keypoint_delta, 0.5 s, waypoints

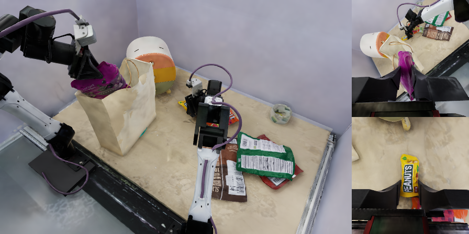R 78 800 795, -50 58 65, 79 0 61, 46. L -236 426 593, 79 49 36, 28 23 -93, 28. Camera 819, 0 73 68, 100 0 0

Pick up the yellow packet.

R501492497507501503493502493 L520551508499462550514467494
